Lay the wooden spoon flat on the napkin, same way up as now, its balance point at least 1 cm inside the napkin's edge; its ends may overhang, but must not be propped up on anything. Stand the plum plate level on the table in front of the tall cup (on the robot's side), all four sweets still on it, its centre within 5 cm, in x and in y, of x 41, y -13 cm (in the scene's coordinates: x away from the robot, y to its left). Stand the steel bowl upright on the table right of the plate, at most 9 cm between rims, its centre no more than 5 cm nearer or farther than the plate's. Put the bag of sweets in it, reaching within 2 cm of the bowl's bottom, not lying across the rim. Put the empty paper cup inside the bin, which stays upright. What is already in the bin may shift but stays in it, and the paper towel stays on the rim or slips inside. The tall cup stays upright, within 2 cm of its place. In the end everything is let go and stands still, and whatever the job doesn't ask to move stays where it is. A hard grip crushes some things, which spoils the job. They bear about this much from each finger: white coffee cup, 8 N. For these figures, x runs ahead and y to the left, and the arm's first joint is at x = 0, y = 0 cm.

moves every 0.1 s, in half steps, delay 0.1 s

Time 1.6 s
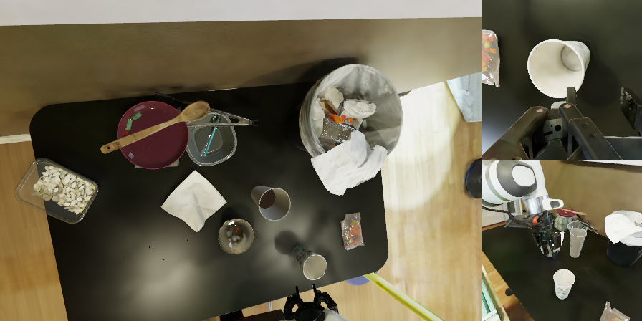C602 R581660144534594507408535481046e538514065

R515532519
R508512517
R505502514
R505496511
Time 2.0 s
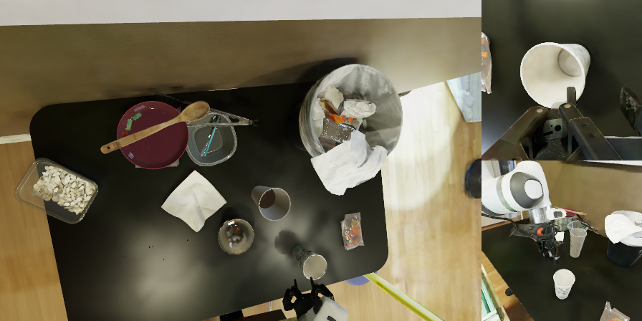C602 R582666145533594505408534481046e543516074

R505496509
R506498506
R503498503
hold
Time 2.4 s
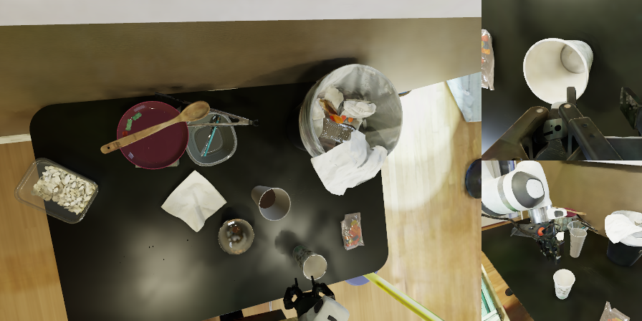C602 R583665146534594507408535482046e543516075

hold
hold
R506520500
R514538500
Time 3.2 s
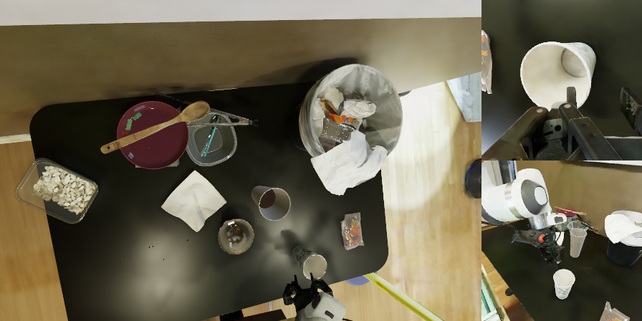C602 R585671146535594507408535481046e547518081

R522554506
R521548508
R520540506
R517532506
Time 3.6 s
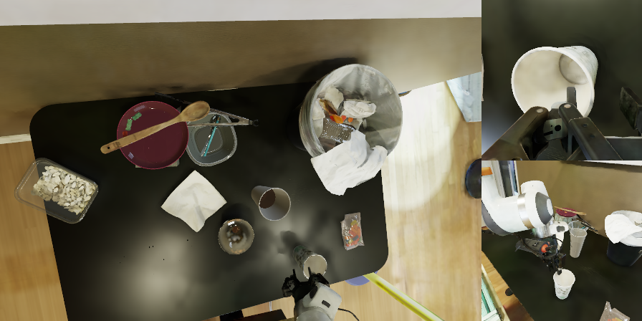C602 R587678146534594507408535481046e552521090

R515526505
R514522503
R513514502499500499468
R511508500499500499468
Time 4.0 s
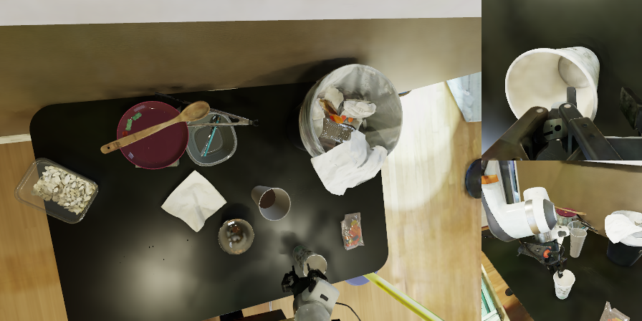C602 R588682147534594507408534481046e555524094

R508502500501500499472
R508500500501500499481
R507498499501500499490
R507498499
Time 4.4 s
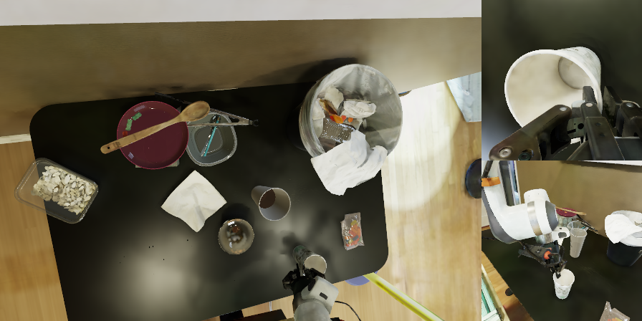C602 R589683147534594507408535481015e556525095

R504498499
hold
hold
hold
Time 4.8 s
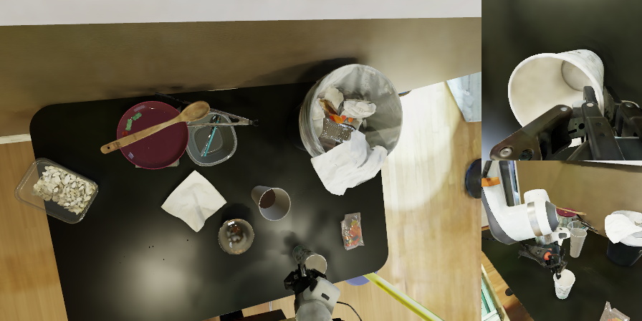C602 R590683147534594507408535482014e556525095

hold
hold
R501498499499500499493
R501498499499500499493
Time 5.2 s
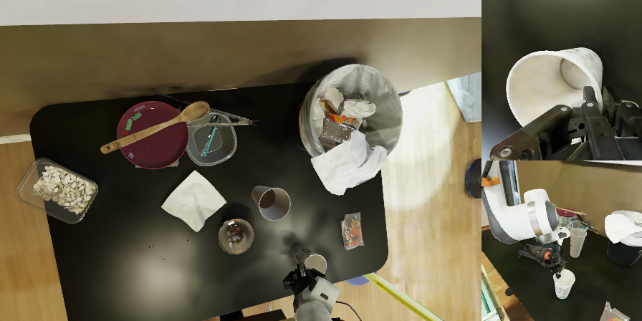C602 R589683147534594507408535481013e556525095

hold
hold
hold
hold
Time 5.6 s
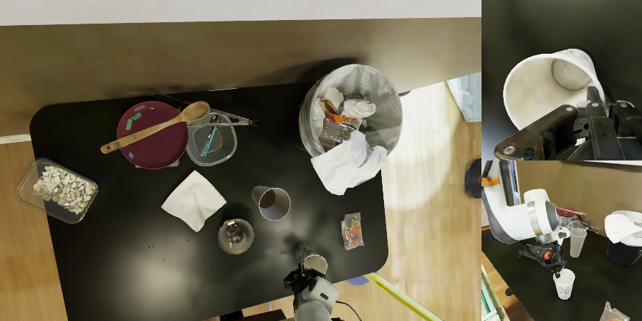C602 R589683147534594507408535481007e556525095

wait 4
R514494500500500492500
R525490503503500486500
R531482506505500482500
R532476511508500479500
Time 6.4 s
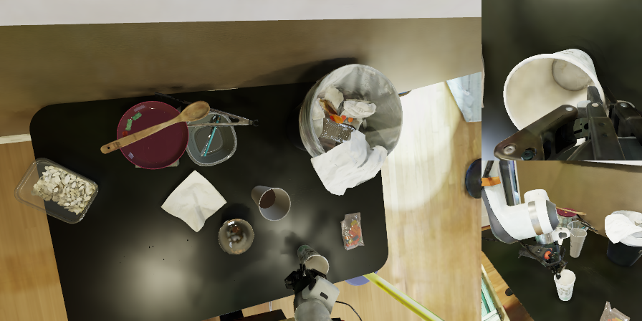C602 R591683147538592506410538481007e555524095

R522448509506500483500
R514422509506500489500
R506392503506500494500
R500370494
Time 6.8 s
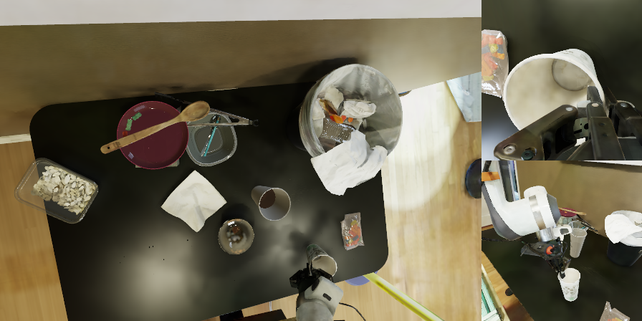C602 R595677150544589508413545482007e552522091

R496352484
R493344479
R489360477
R486378477
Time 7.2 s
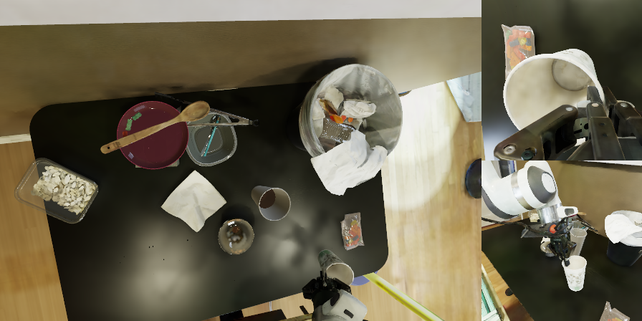C602 R597658151545589508413546483007e544516075

R486422477
R489458480
R493484484
R497498489
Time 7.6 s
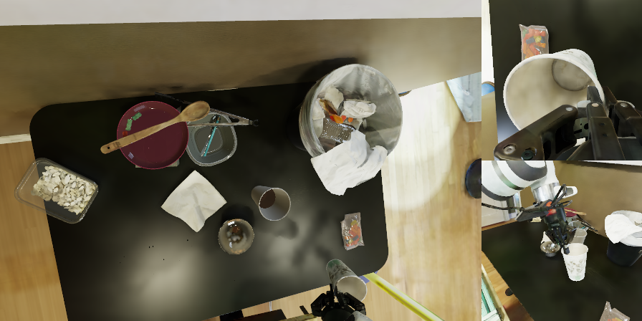C602 R595646150546588509413547483007e537514061

R499500493
hold
hold
R500496500
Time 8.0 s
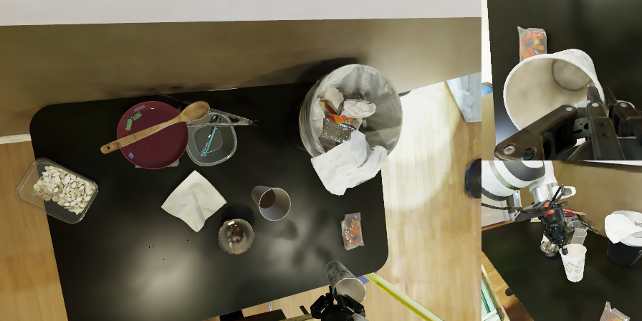C602 R595646148545589509413546482007e537514059

hold
hold
hold
hold
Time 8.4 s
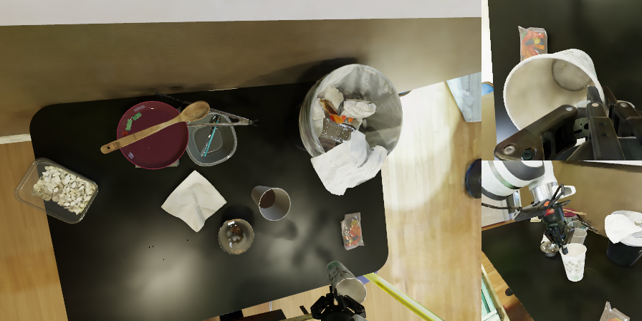C602 R595646148545589509413546483007e537514059

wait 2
R502484517500498500500
R502466534500496497500
R505432567502490496500
R509402594500486494500
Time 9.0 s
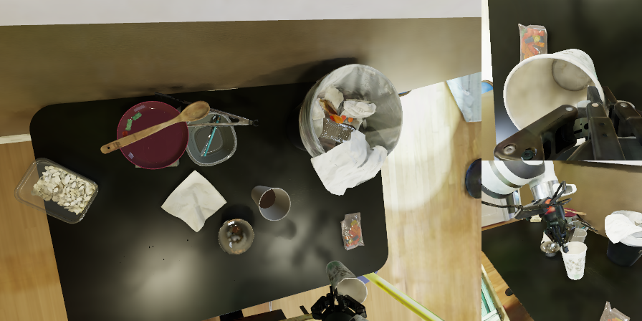C602 R595644149545589510413546482007e536514058

R511380616502484493500
R511368630502482493500
R512364638500482492500
R512366640500480492500
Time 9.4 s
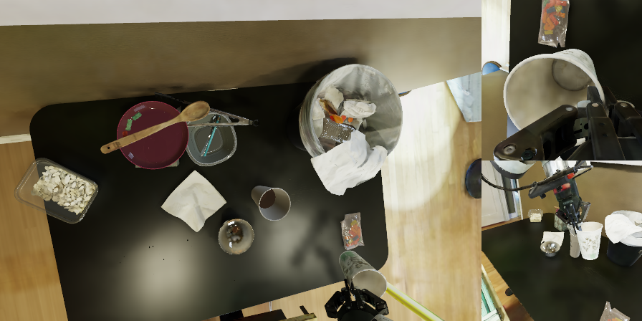C602 R595626165546588515416548475007e536514056

R513378650500480492500
R513392662499480490500
R514418674497482491500
R517438686497482491500
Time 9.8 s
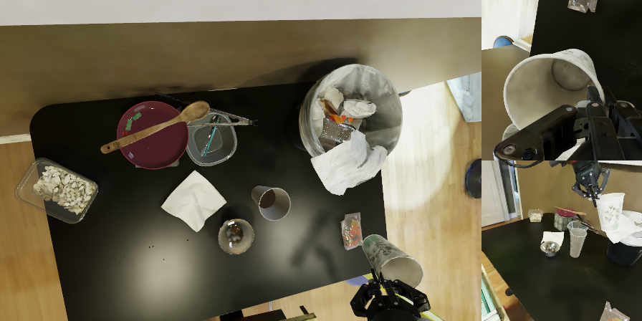C602 R596605184547585523421552468007e537514060

R516464694496482493500
R519482700499482493500
R519502703499484493500
R519516706499484493500
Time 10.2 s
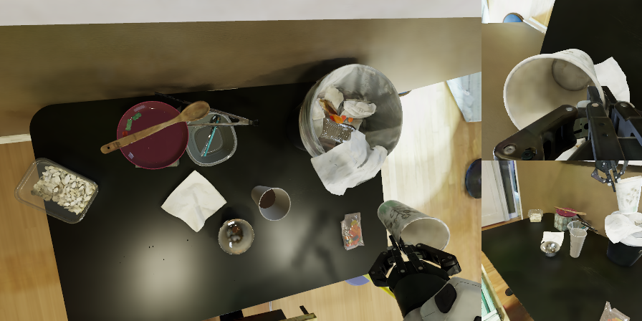C602 R597595207547583529427555460007e540516076

R516524708500484494500
R516528711500484494500
R516530711502484493500
R519532711502484493500
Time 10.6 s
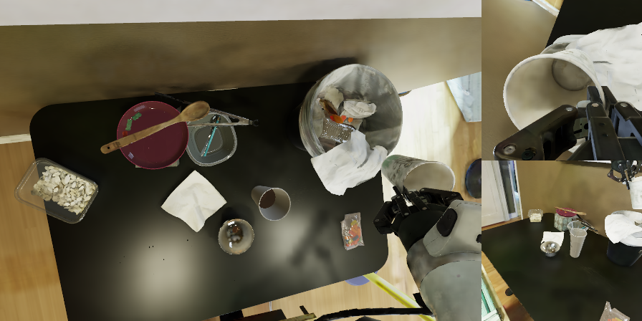C602 R598595232547582533432558454007e543523096

R519538708502484496500
R517542707502484496500
R519570683503488497500
R520596658503490497500
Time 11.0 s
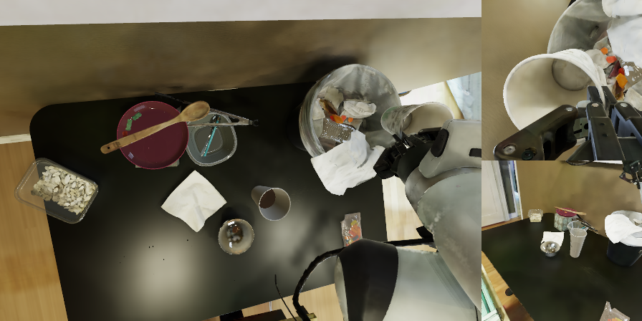C602 R598597257546580538438560449007e545536116

R524628618
R522644587
R521646563
R516640551
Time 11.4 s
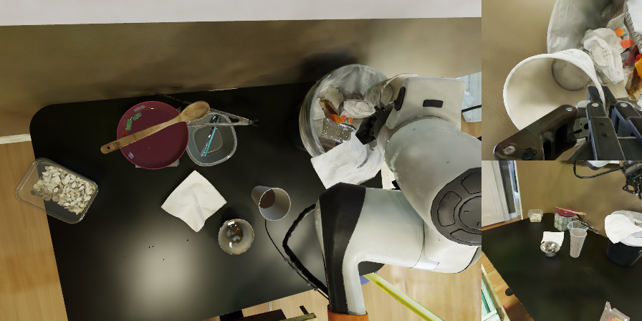C602 R599612271546580539441560446007e548552129

R515632541506502503500
R515628533506504503500
R515624527507504502500
R515624524507504502500
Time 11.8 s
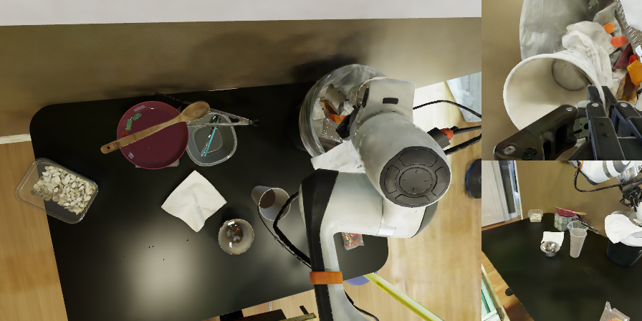C602 R599628274545581538441558444007e549561134

R515610522507504502500
R514596520507504502500
R514578520508504500500
R514566517508502500500
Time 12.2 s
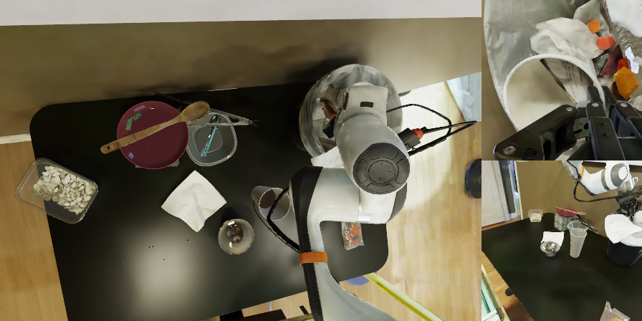C602 R599640275544582537440557444007e550567136

R514562517507502499500
R514562514507504499500
R514552514507504499500
R514544514507504499500
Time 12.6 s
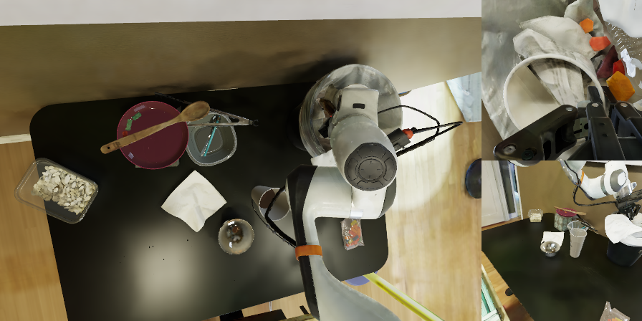C602 R599646275543582537440557444007e550570137

R511536514507502499500
R511530514507502499500
R512530513507502499500
R512530513507504499500
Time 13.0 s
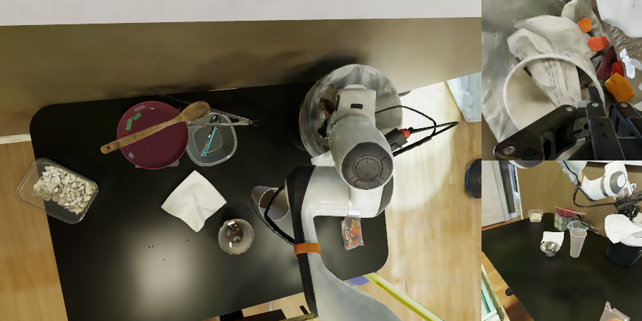C602 R599648276543582538440557444007e550571138

R512528510507502499500
R508522509
R504510504
hold
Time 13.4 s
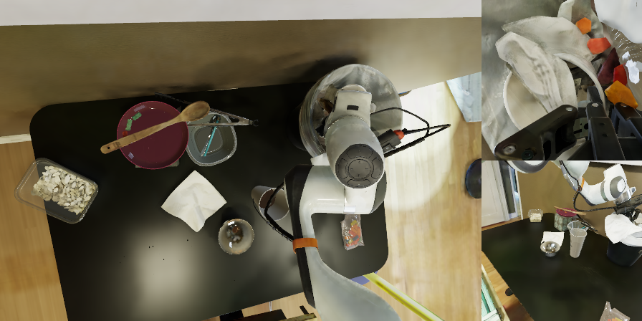C602 R601652277544580539440559447007e551574138

R499492501
R500492500
R499496499
hold
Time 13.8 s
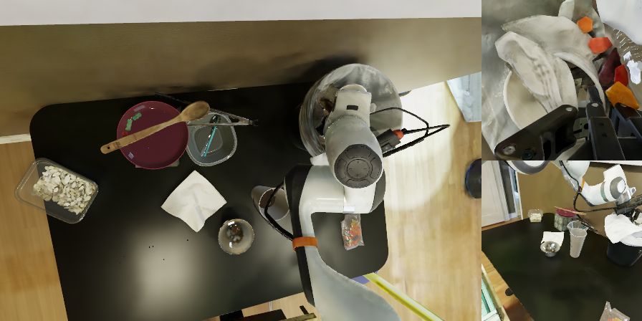C602 R601652277544580540440560447007e551574139

hold
hold
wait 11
R499502496
R499502496497500500517
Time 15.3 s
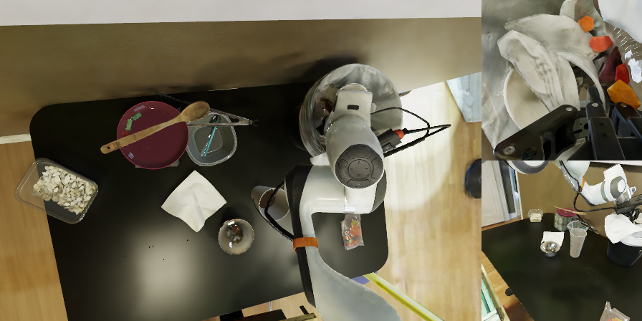C602 R601651277544580540440560447007e551574138

R499502496497500500517
R499502496497500500514
R499502496497500500505
R499502496
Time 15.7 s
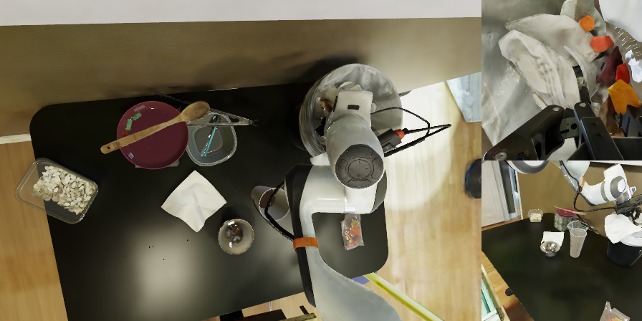C602 R601651277544580540440560447024e551574138

R499502496
hold
hold
hold
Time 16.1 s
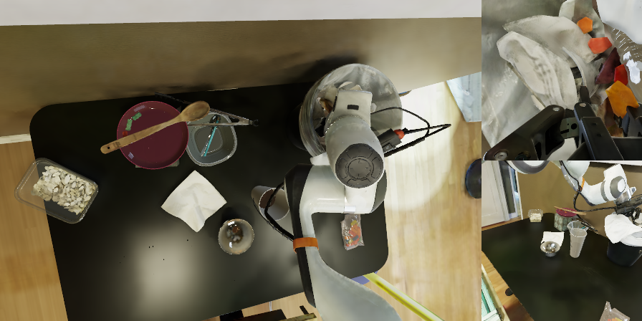C602 R601651277544580540440559447024e551574138

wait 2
R500476500
R500452503
R500422503501500499500
R500400503
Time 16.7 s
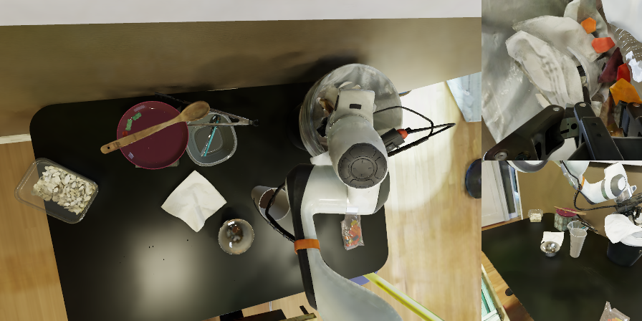C602 R601648277545580539440560446024e551572138

R494388494500502503500
R489382483496502507500
R470382448488504517500
R455382418484508524500
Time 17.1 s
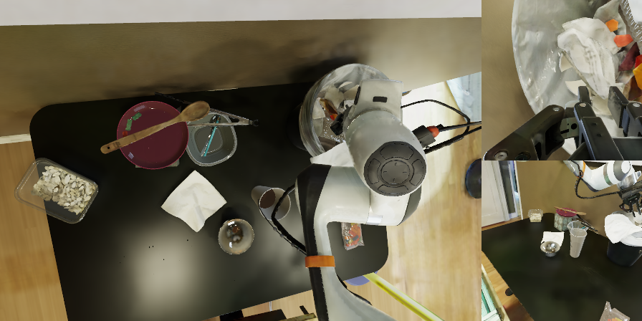C602 R601631276545580538440560446024e550564135

R442418375481514529500
R432452344481522532500
R425486320482526534500
R426506306484532532500
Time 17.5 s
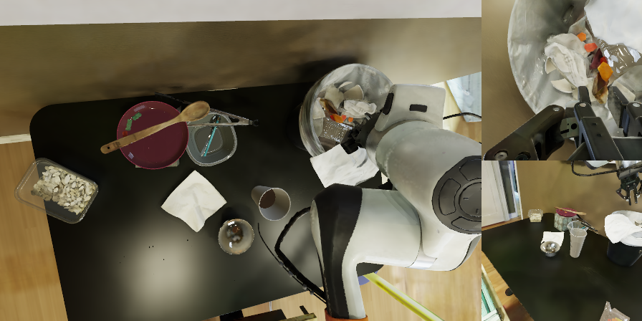C602 R593617262538588528431547446024e548548126

R424516299485536534500
R426518297485538534500
R426534306488540534512
R427546313489540532512
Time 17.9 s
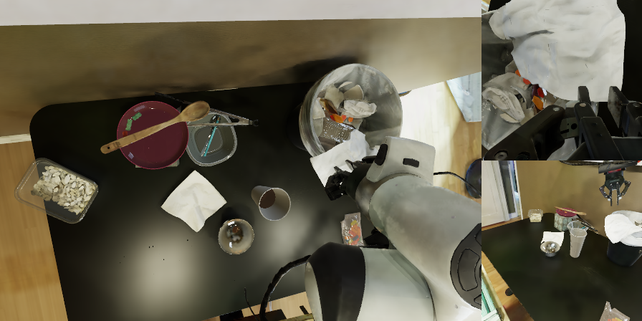C602 R581619235527595513418530452026e545532111

R431574331492542532510
R432594347493542534500
R435608365496542534500
R439614381501542533500
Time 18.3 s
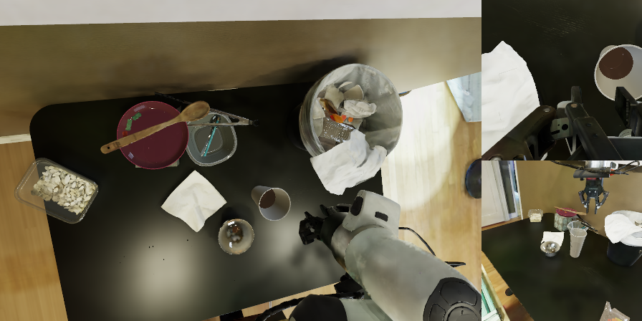C602 R571628211516599501408515463037e542523098

R443614391505542531500
R443612397505542531500
R449612408506540527500
R453612418508540526500
